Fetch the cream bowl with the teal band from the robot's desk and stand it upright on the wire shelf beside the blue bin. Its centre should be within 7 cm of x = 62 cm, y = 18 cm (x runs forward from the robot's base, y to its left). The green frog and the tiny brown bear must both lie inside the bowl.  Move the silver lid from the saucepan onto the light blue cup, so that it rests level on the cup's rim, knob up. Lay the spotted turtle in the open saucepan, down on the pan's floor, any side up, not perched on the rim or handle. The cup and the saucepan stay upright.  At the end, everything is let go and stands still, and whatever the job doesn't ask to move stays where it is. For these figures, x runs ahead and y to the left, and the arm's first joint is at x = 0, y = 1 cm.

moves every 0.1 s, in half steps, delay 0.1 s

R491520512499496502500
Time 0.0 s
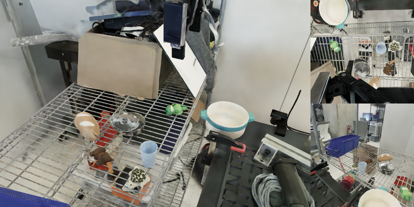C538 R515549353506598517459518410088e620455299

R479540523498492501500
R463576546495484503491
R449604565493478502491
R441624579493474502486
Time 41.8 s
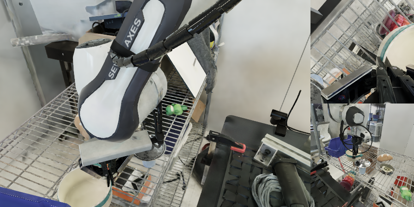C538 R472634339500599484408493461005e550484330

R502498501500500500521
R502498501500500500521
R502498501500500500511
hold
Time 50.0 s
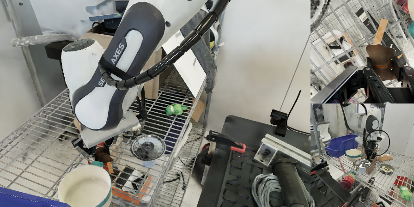C538 R460641367500600500421500438036e543497336

R462392502500488500490
R465380470498484499490
R471382438498482499490
R490414398500480500490
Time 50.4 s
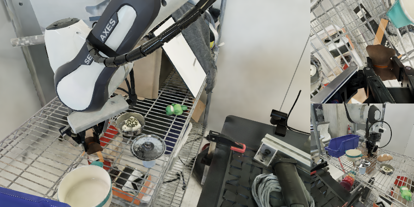C538 R454628366500600500424500435036e544494334

R506446373500480500490
R522472367501480498490
R531486372502482499490
R528500406502488501490
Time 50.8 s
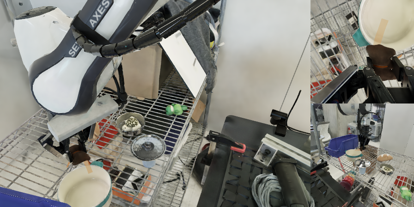C538 R451621347501600498431499427036e546488328

R524510436503490503490
R518508472503496503490
R514502494
R510494503
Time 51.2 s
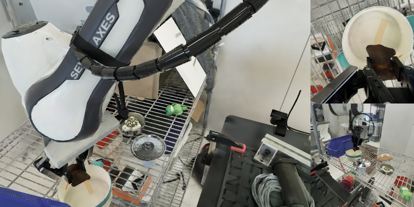C538 R453623336502600499436500423036e546486324

R505492504503500505490
R505492504503500505490
R508492502
R508490500
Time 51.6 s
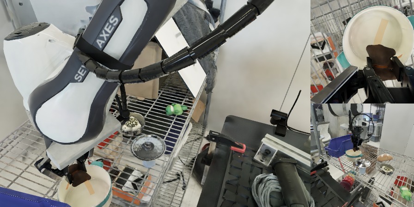C538 R454623337501600500436501423036e546486324

R504492499
R503494497
hold
hold
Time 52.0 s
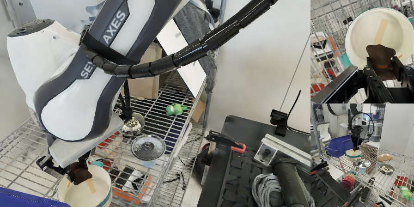C538 R455622337500600500436500424036e548485324

hold
R498504501
R498502501
R498502501
R496502501
R496502501
R496502501
R496502501
R496526501
R494546500
R494546500
R493552502
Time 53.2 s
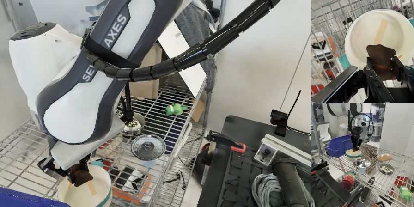C538 R455625336500600500436500423035e547486324

R491550504
R488546505
R488540507
R488532507
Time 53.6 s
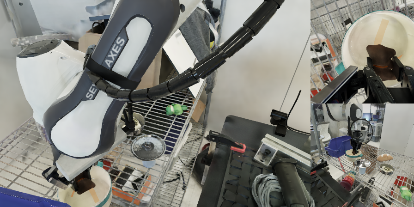C538 R455630336500600499436500423035e545489325

R490526508
R492524506
R494526507
R496526507
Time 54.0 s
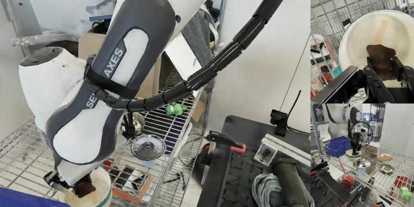C538 R455634336500600499436499423035e543491325

R496526507
R494520507
R494516507
R492510506
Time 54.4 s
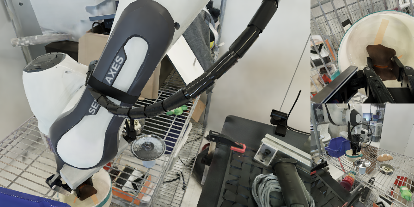C538 R456636336500600499436499423035e542492325

R492508506
R492508508
R492508506
R494508507
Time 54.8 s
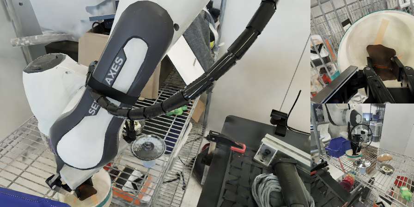C538 R455636336500600499436499423035e542492325

R495506503
R498504499
hold
hold
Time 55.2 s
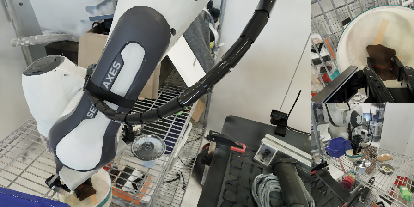C538 R455637336500600500436500423035e541494325

hold
hold
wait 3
R502498501500502500517
R502498501500502500517
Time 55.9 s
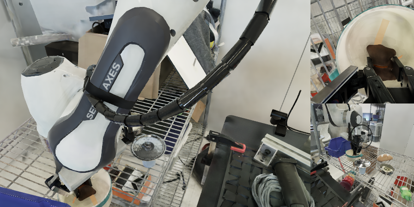C538 R455637336500600500436500424035e541494325

R502498501500500500517
R502498501500500500511
hold
hold
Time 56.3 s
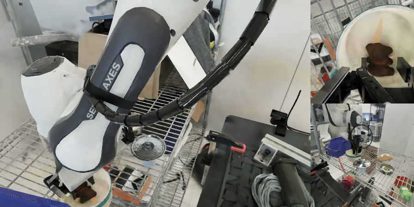C538 R455637337500600500435500424052e541493325

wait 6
R501482498
R501466498
R502448499
R507438498
R523416508499492498500
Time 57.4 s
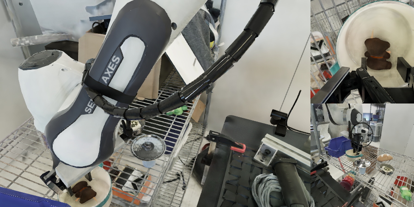C538 R453633337499600501435500424052e543491325

R535396518497484495500
R569406558497472495500
R597422595497464497500
R620458622497460497500
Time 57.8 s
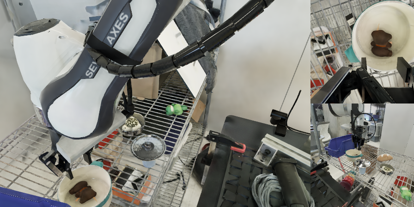C538 R456621343499600502441501419052e549484326

R632488633497458497500
R628506630496456499506
R619516626496456501506
R614518622498454501507
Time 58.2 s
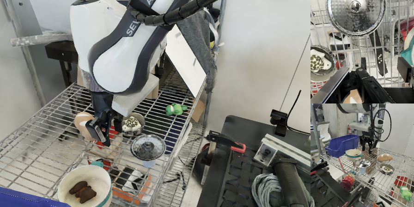C538 R475618365501600501457501410056e559477334

R609518623498454501500
R605516624499454504500
R603514625499454504500
R600516627499454504500
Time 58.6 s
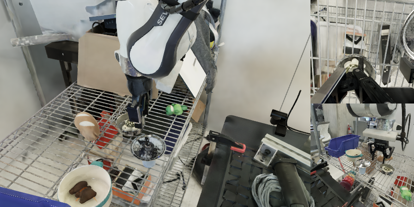C538 R493622387502600500476501403060e566477343

R600518629499454504500
R593526629499454504505
R588536627499456504505
R563546604497462503505
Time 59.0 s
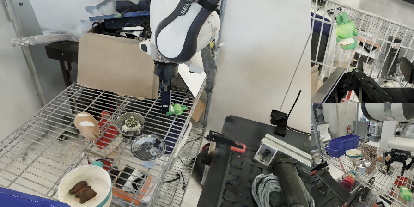C538 R511624407502600501497501400063e573477352

R539552583497468503500
R507542550499478504500
R487530525498484506500
R476516512499490504500
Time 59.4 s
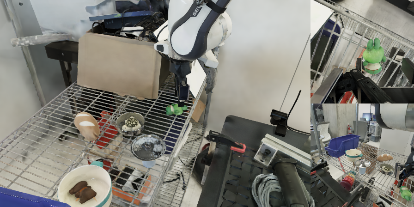C538 R521629419502600500509500400066e577481359

R475508508499492504500
R481506509501494504500
R485506510499494504500
R489508509
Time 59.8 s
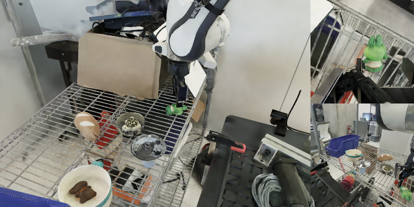C538 R520630419501600500512500401066e577482360

R492508508
R496506505
hold
hold
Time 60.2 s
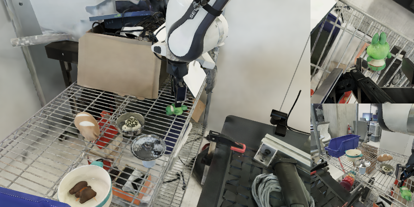C538 R518631420500600499513499401066e577484361

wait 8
R502514501
R501528504
R500540506
R499546510
